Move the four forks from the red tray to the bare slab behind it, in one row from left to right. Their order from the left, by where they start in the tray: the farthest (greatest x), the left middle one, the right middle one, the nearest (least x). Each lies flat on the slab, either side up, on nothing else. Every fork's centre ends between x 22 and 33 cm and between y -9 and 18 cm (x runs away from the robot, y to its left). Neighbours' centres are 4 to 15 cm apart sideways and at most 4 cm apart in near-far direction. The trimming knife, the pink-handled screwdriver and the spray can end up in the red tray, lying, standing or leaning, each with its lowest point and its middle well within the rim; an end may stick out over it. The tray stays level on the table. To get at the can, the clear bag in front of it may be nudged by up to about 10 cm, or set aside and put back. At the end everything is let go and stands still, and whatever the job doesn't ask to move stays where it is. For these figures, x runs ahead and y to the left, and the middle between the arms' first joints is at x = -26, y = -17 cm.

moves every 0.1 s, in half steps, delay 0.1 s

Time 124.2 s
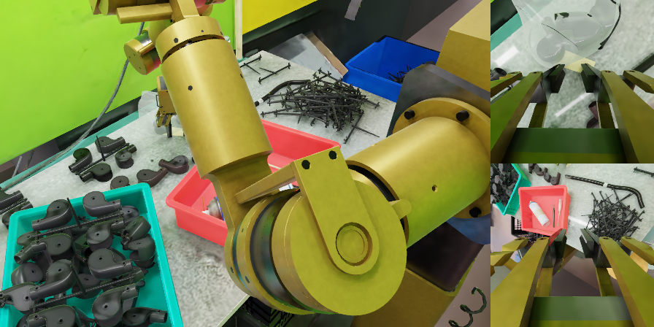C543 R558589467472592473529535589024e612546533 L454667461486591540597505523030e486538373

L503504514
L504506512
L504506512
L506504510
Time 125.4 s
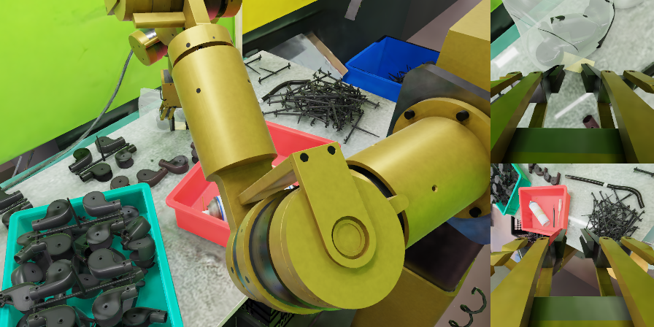C543 R558589467472592473529535589024e612546533 L455666468486591540597505523030e489543376

L502504504
L503504502
L503504502
L503504502
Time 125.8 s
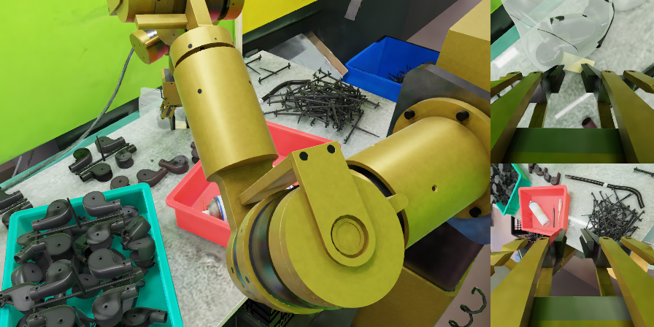C543 R558589467472592473529535589024e612546533 L456667469486591540597505523030e490544377

L503504502e512506507
L503504502
L502506501
L501504503
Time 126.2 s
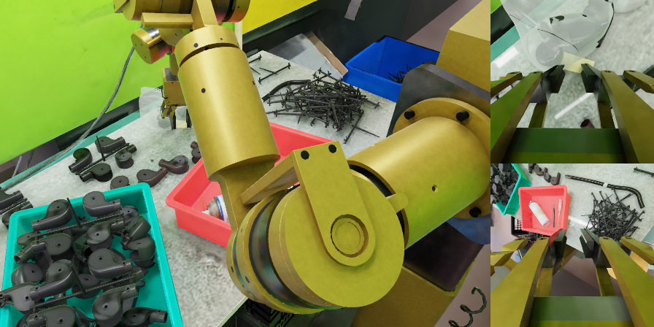C543 R558589467472592473529535589024e612546533 L456667470486591540597505523030e491545377

L501504503
L502504501
L503504499
L501504498
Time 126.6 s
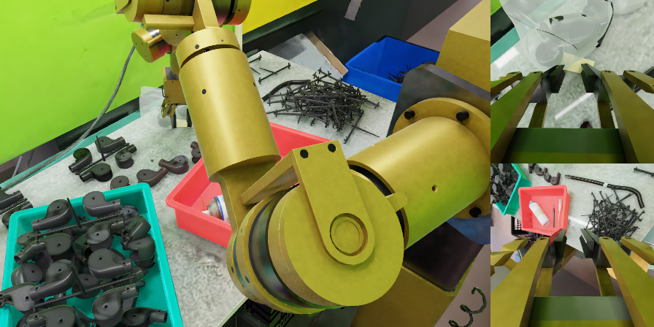C543 R558589467472592473529535589024e612546533 L456667470486591540597505523030e492546378

L501504498
L502504497
L502504497
L501504498
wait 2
